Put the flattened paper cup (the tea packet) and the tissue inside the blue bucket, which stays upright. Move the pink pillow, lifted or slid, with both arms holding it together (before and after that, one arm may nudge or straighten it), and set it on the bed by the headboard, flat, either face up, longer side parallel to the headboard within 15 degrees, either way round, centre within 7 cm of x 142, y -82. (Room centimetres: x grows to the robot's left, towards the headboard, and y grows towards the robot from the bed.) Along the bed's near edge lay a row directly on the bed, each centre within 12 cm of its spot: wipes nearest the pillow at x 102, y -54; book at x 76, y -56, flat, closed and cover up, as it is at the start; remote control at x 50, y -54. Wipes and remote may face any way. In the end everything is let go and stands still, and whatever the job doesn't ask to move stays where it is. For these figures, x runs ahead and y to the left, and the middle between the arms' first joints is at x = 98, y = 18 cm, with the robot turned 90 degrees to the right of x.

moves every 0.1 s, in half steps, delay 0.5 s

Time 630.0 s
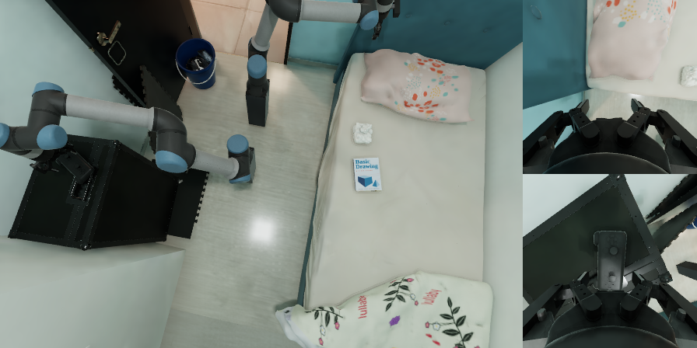C577 R296741321493600501561504579085 L657778519517598501489503401085

R493538510500506500500
R496536509
R497536507
R499536506
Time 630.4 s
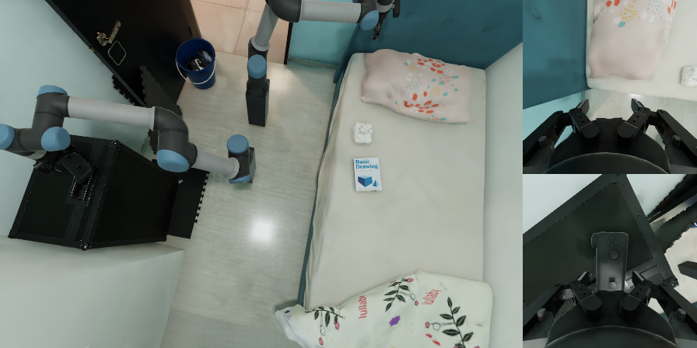C577 R295746321493600501562503579085 L657778519517598501489503401085

R499536506
R502530505
R502522505
R503516503
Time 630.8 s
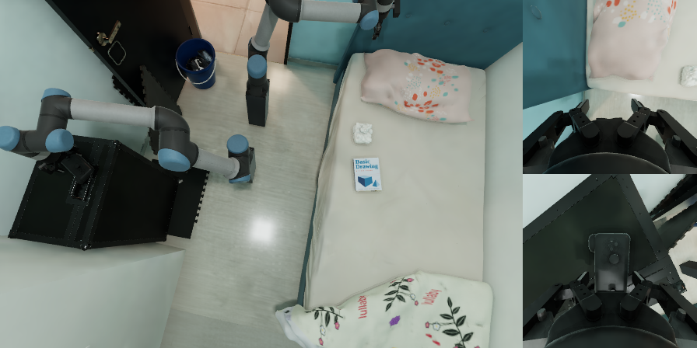C577 R294751322493600501563503578085 L657778519517598501489503401085

R503512503
R503510503
R503506503
R503502503
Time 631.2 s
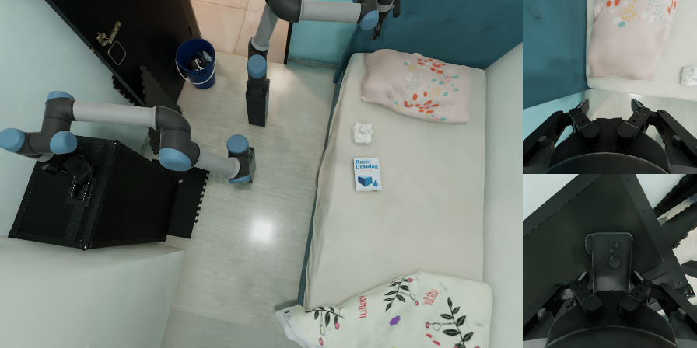C577 R293756322493600501563503577085 L657778519517598501489503401085

R503500503500500500460
R503498503500500500460
R505498504500500500460
R505498504
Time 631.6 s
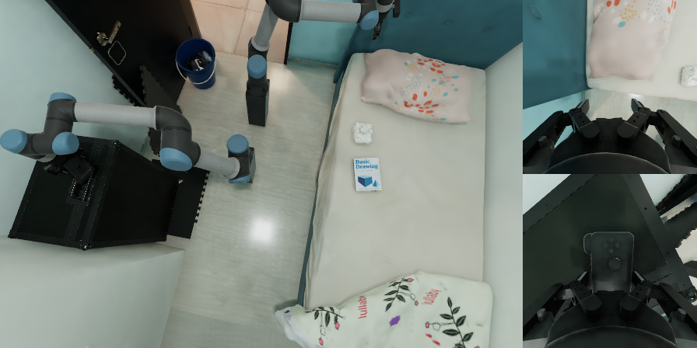C577 R293757322493600501563503577085 L657778519517598501489503401085

R503498503500500500460
R502498501500500500460
R502498501500500500460
R500498500500500500460
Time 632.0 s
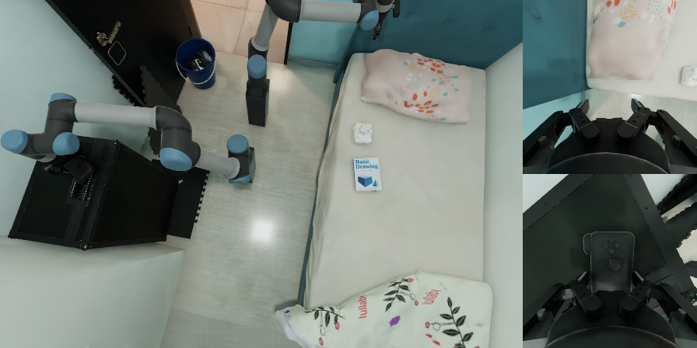C577 R293758323493600501563503577074 L657778519517598501489503401085

R500486500
R500474500
R500468500
R498462499
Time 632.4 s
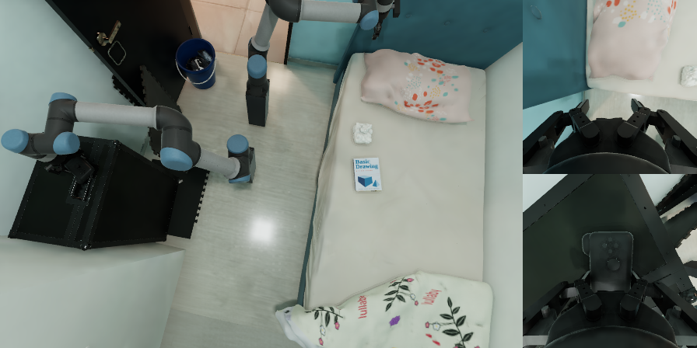C577 R294758323493600501563503577073 L657778519517598501489503401085

R498458499
R496464498
R496476498
R496486498
R496494498
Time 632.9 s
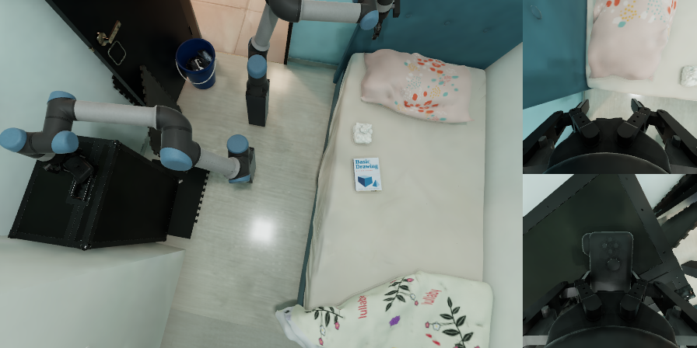C577 R294754323493600501563503577073 L657778519517598501489503401085

R496500498
R496502500
R496502500
R496502498
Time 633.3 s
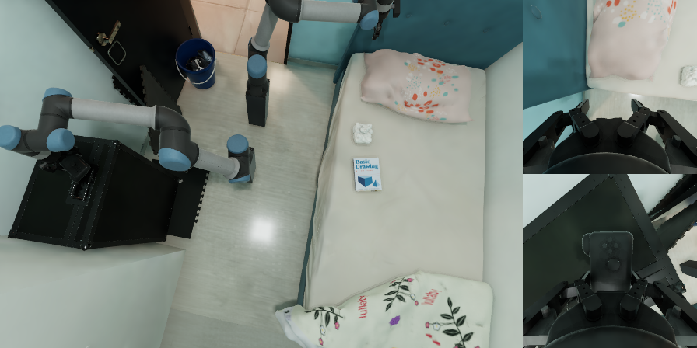C577 R294750323493600501563504577073 L657778519517598501489503401085

hold
hold
hold
hold
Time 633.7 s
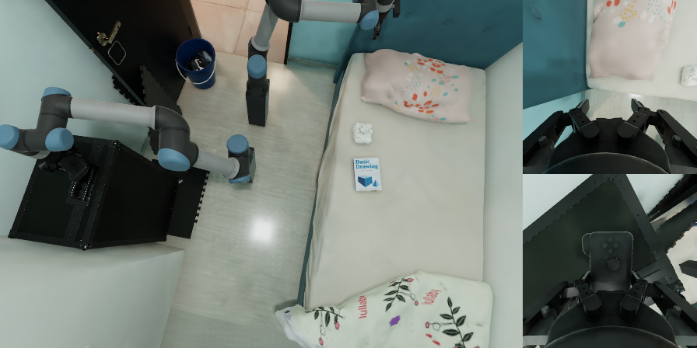C577 R294750323493600501563503577073 L657778519517598501489503401085

hold
R506500492
R523498468500492500490
R549494434497484501490
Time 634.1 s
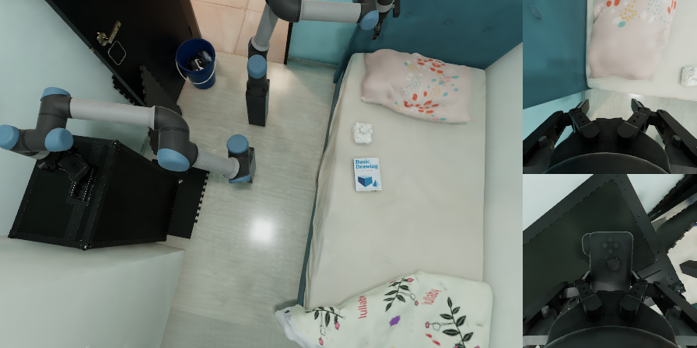C577 R293750323493600501563503577073 L657778519517598501489503401085

R582490392496472500490
R624488351493460501490
R668490316491450500490
R643492349493458501490
R678498334491450500490
R717504325491442500490
R681506361493452501490
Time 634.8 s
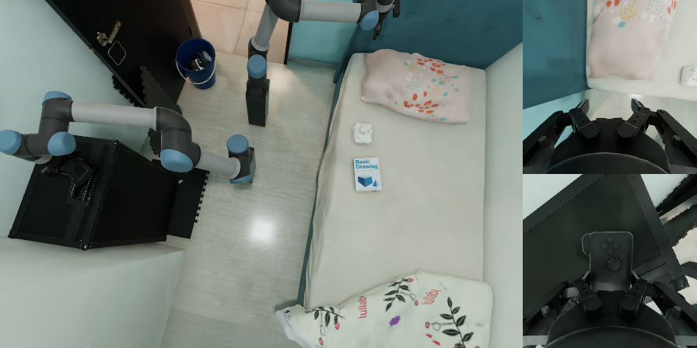C577 R300750314493600500557504582073 L657778519517598501489503401085

R725514350491444500490
R674512393493458501490
R723524382491448500490
R773538380489438500490
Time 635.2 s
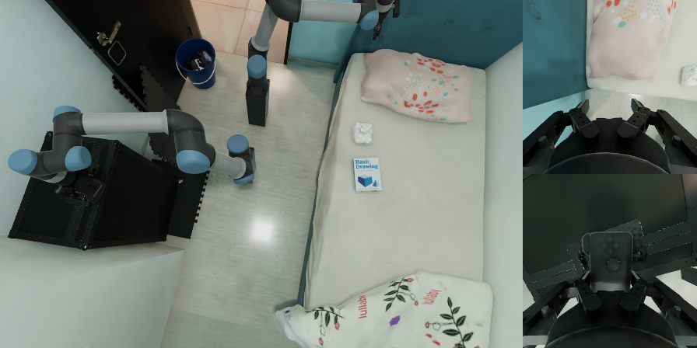C577 R319749294493600495540507591073 L657778519517598501489503401085

R730534404491448500490
R776550409489438500490
R708540441491454500490
R750556448489444500490
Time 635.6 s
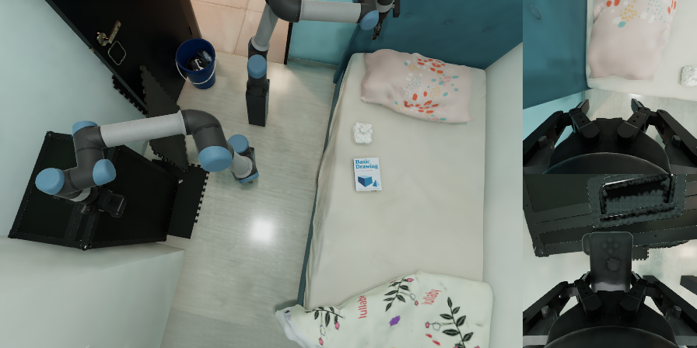C577 R343750277495599491520510597073 L657778519517598501489503401085

R786574460489436500490
R737564473492448499490
R764580487490440498490
R693562498492456499490
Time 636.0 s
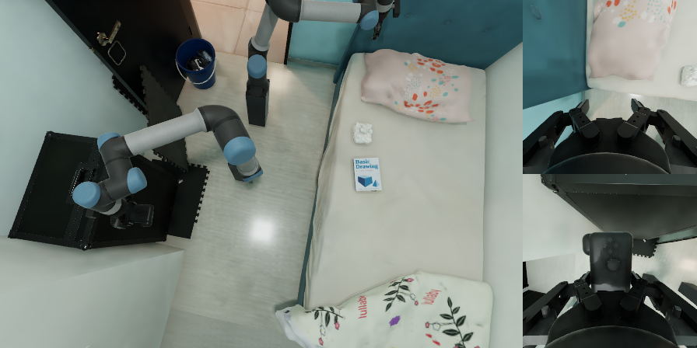C577 R373755265498599486496514599073 L657778519517598501489503401085

R718576511490450498490
R734590524490446498490
R690574525492456499490
R698584537492454499490
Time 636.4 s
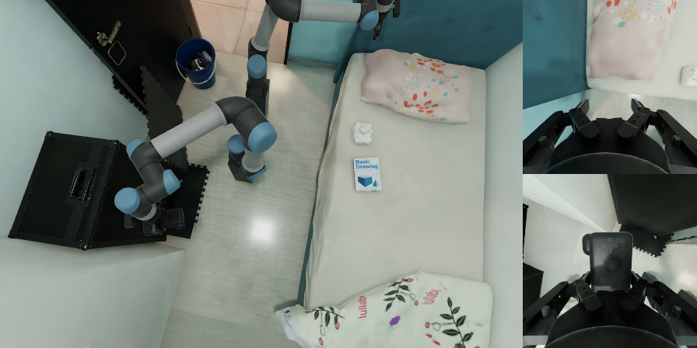C577 R402763260502598482474518595073 L657778519517598501489503401085

R690586544492456499490
R682588549492456499490
R660582549492460499490
R621564542494470499490
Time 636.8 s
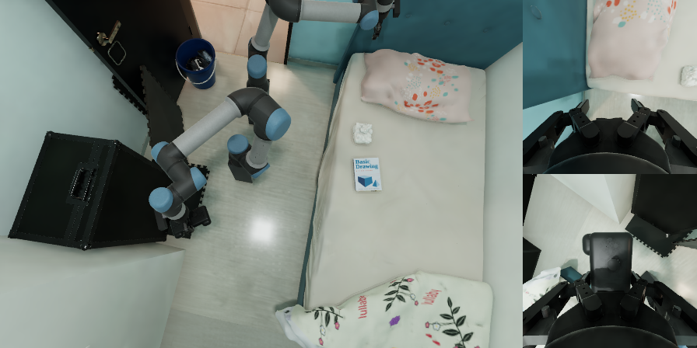C577 R429772261507598479455522587073 L657778519517598501489503401085

R581544529496480498490
R547526518498488499490
R526516511498494499490
R513508506
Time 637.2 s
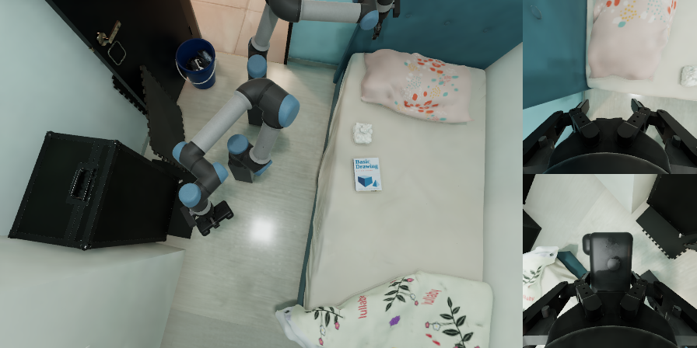C577 R450781266511597478441524577073 L657778519517598501489503401085

R507506503
R504504502
R504502502
hold
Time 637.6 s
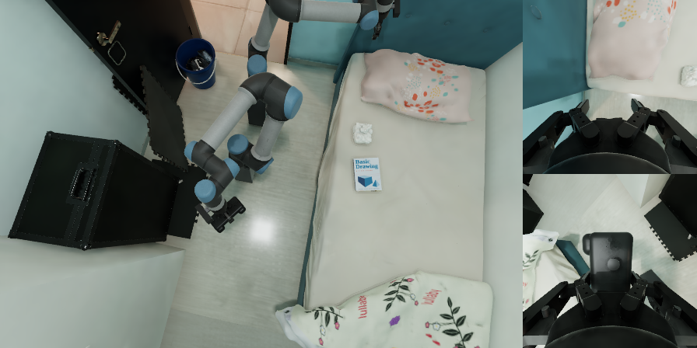C577 R459786269513596477435526571073 L657778519517598501489503401085

hold
R502500496
R510498487502496501490
R523498468504490502490
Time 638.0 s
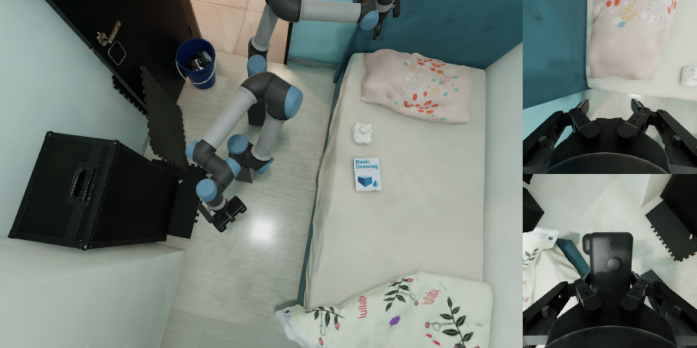C577 R460787269514596477434526571073 L657778519517598501489503401085

R540498448505484502490
R562498424505478502490
R589500402507472503490
R620506382507466505490
R655516367508460506490
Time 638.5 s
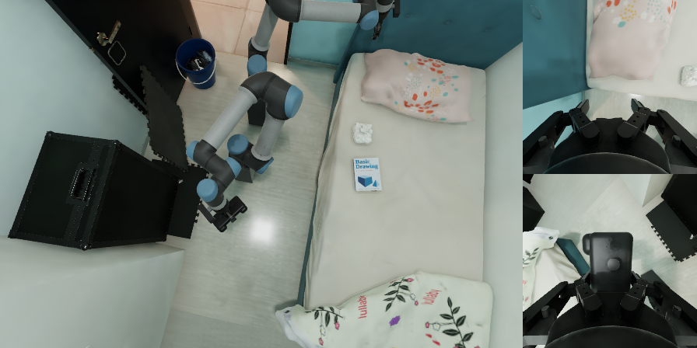C577 R461787269514596477433526570073 L657778519517598501489503401085

R694530358509456508490
R737546358509452510490
R694540391508462508490
R728554399505460509490
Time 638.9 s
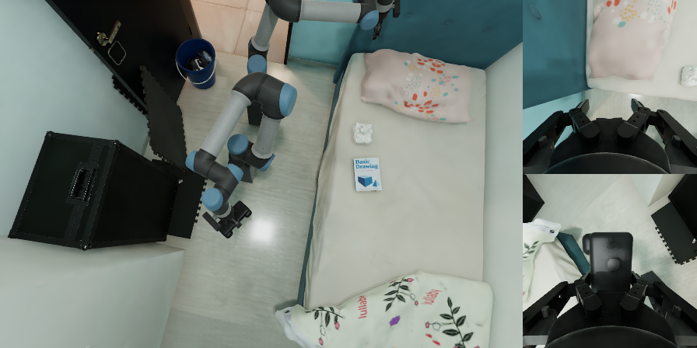C577 R470787260515597481427524564073 L657778519517598501489503401085

R764570415504458511490
R716558436503466508490
R763576449502462510490
R697560469501472507490
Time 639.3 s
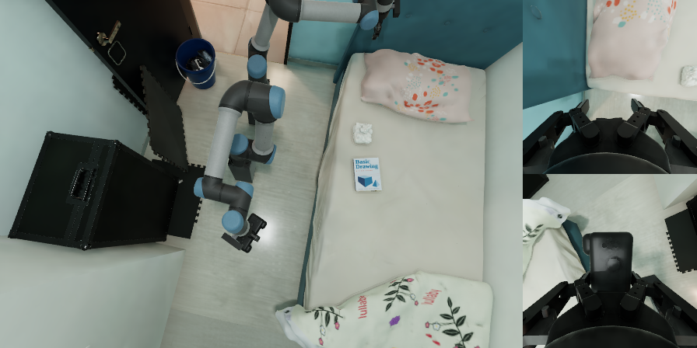C577 R493791244515598488415519550073 L657778519517598501489503401085

R747580484500468509490
R689562492501476507490
R744586511500470509490
R689568513499476506490
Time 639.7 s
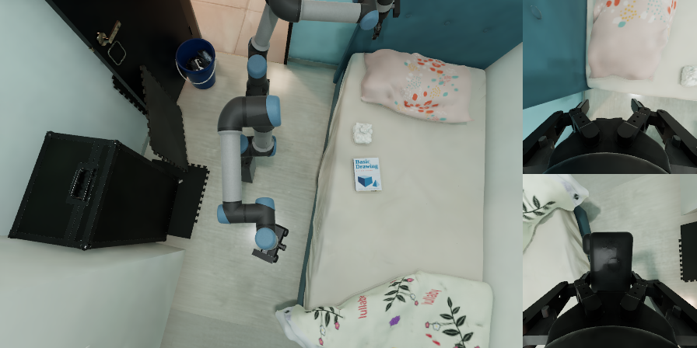C577 R520799235513599492408515536073 L657778519517598501489503401085

R741592538499470508490
R686572534499478506490
R732596563499472508490
R678574552498478505490
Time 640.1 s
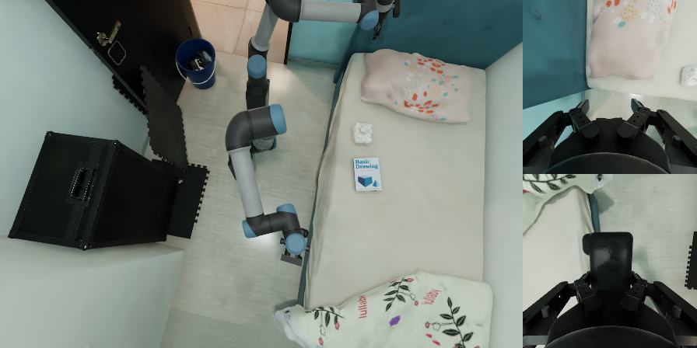C577 R546807233511599494404512524073 L657778519517598501489503401085

R717596582498474505490
R740612610497470507490
R696594595498476505490
R706604617498474505490
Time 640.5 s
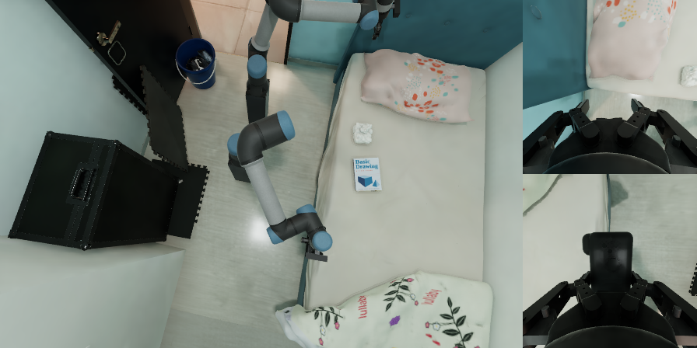C577 R572817237509600495401509513073 L657778519517598501489503401085

R697604628496476505490
R652582602497482503490
R641582606497482503490
R618572595497484503490
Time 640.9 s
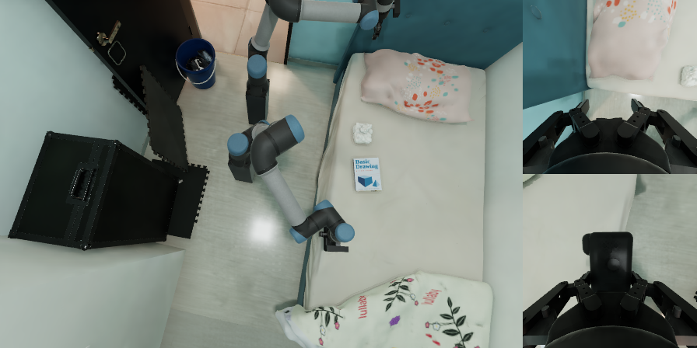C577 R598828248506600495400507502073 L657778519517598501489503401085

R592558578497488503490
R566540553497492503490
R541526531
R522514514
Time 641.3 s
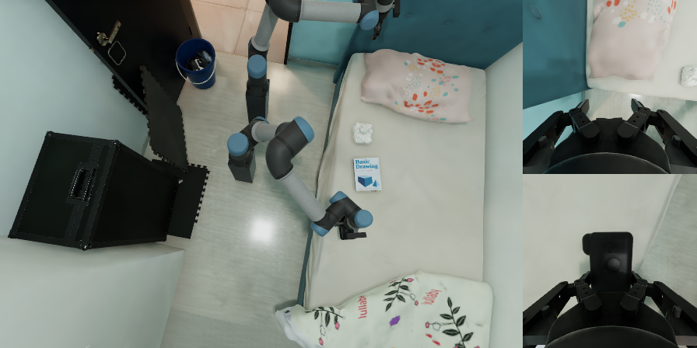C577 R619839262505600495400505492073 L657778519517598501489503401085

R512508503
R507504499
R504502495
R504502495
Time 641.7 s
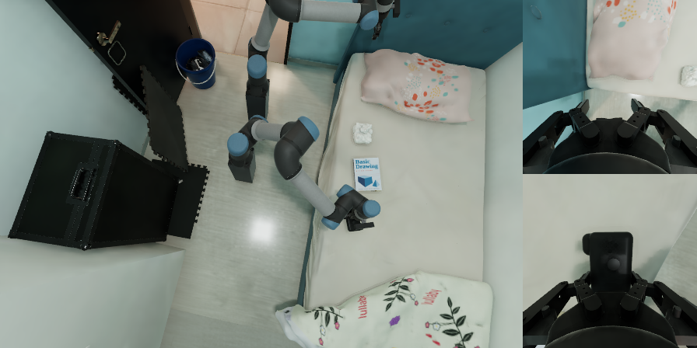C577 R629846271504600494401504487073 L657778519517598501489503401085

R502500496
hold
hold
hold
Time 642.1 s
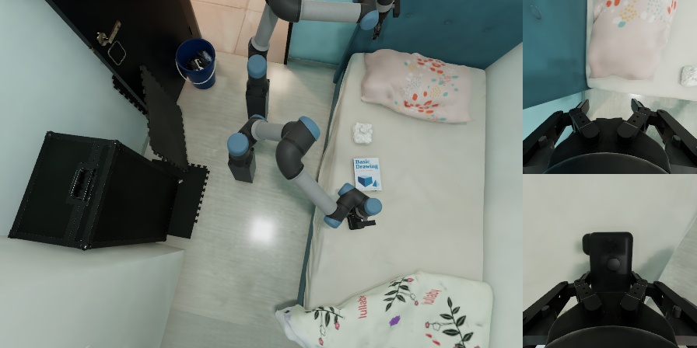C577 R630847272504600494401503487073 L657778519517598501489503401085

R497512501
R497524501
R497528501
R497530501
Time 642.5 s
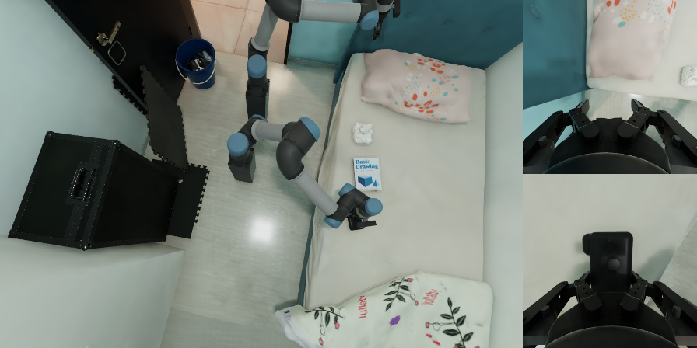C577 R630847271504600493401503487073 L657778519517598501489503401085

R497530501
R497526503
R497522503
R497516503
R497512503
R497508503502500501514
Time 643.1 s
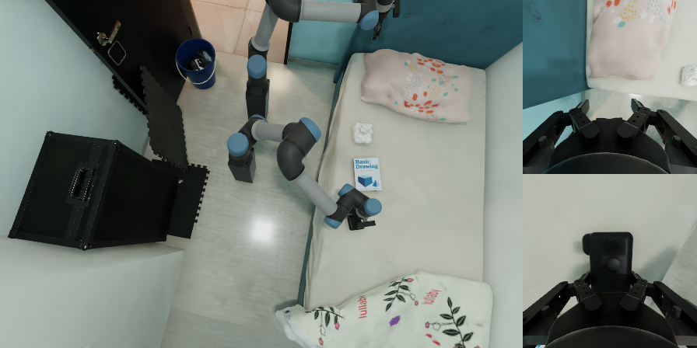C577 R631849271504600493401503487073 L657778519517598501489503401085

R497506503502500501512
R497506503502500501512
R497504503502500501512
R497502501500500500512
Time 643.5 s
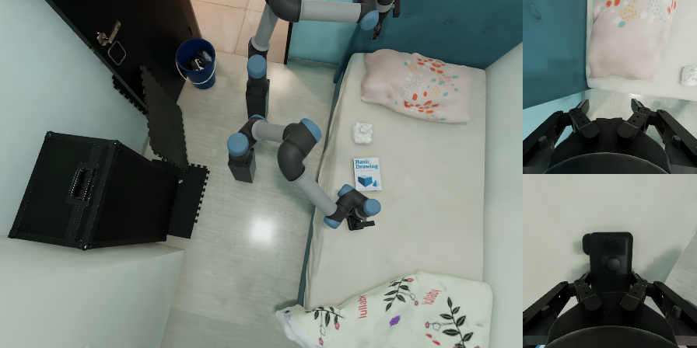C577 R631851271504600493401503487073 L657778519517598501489503401085

hold
R498488499
R498476499
R500462500
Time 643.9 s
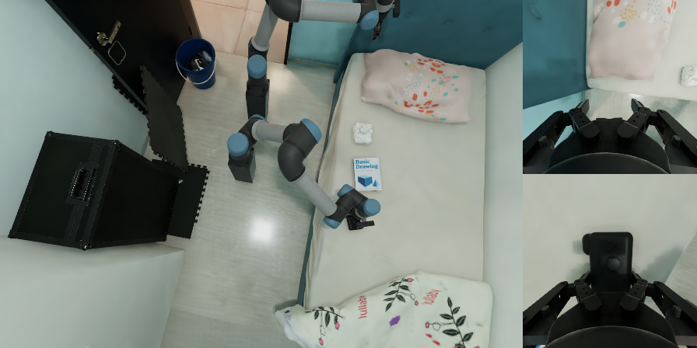C577 R631852271504600494401503487085 L657778519517598501489503401085

R500452500
R501446498
R503442499
R503438497
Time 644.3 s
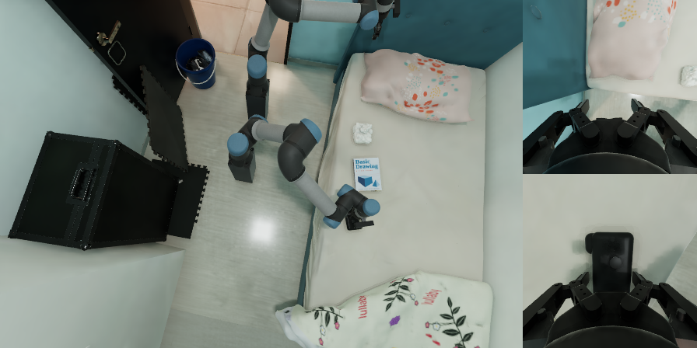C577 R630852272504600494401503487085 L657778519517598501489503401085

R503438497
R503436497
R503444497
R505456498
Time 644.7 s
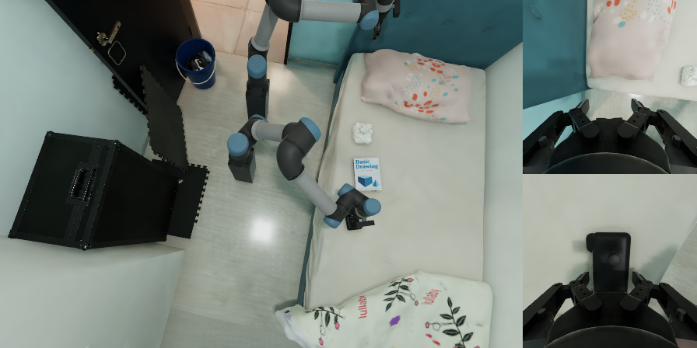C577 R630848272503600494401503487085 L657778519517598501489503401085

R506466496
R506474496
R506480496
R506482496
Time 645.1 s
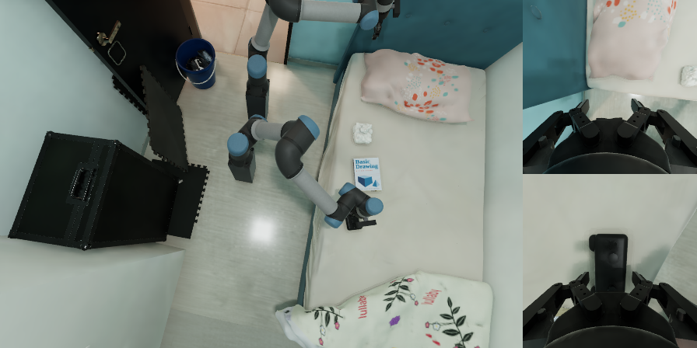C577 R629843272503600494401503487085 L657778519517598501489503401085

R506484496
R506484496
R503488497
R503492499
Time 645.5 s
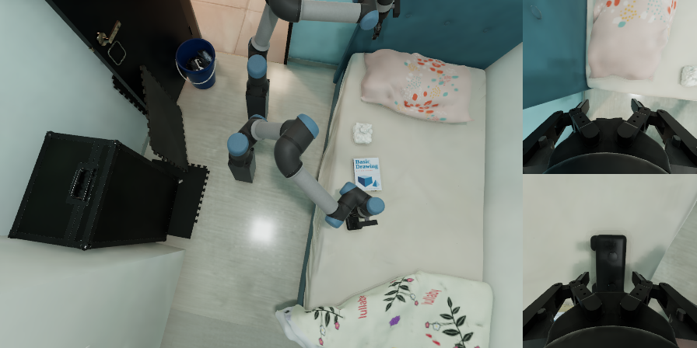C577 R629841272503600494401503487085 L657778519517598501489503401085

hold
hold
R499504502
R499504502
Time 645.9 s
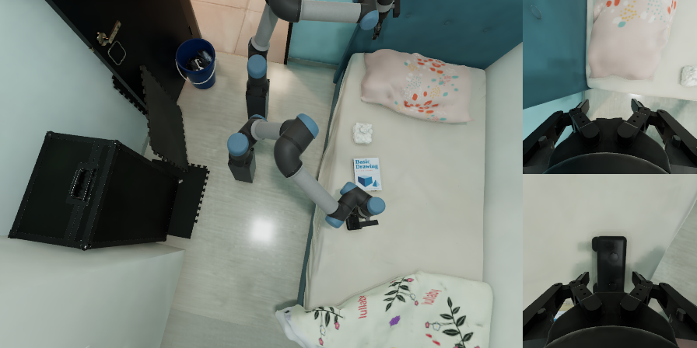C577 R630839272504600494401503487085 L657778519517598501489503401085

R499504502
R499504502
R497504501
R497504501
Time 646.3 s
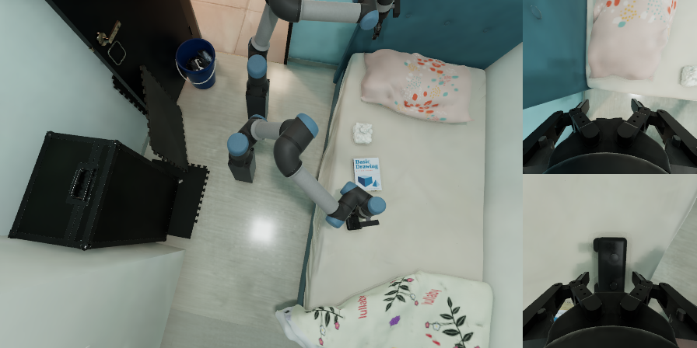C577 R630838272504600493401503487085 L657778519517598501489503401085

R497504501
R498504499
hold
hold
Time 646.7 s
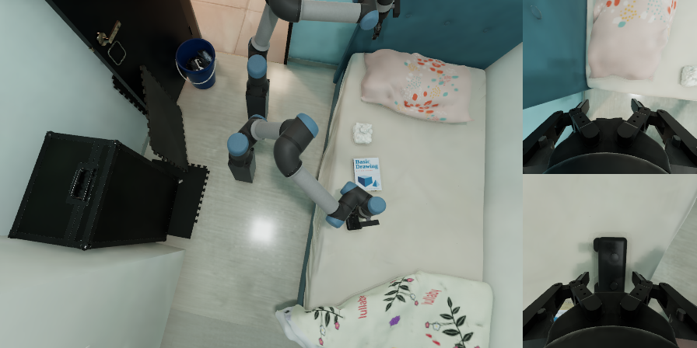C577 R630838272504600493401503487085 L657778519517598501489503401085

hold
hold
hold
hold
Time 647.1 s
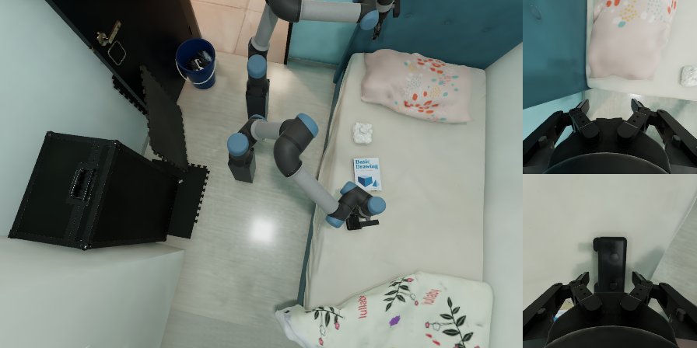C577 R630838272504600493401503487085 L657778519517598501489503401085

hold
hold
hold
hold
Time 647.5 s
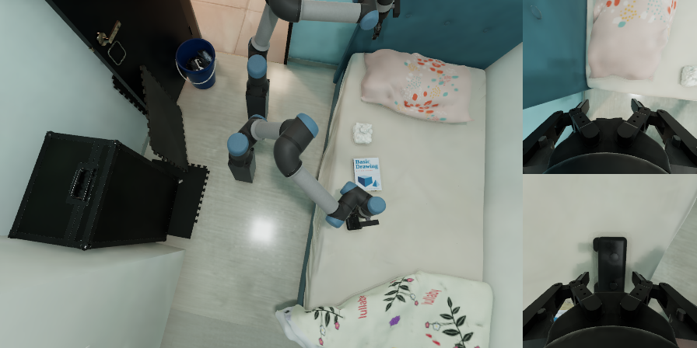C577 R630838272504600493401503487085 L657778519517598501489503401085

done
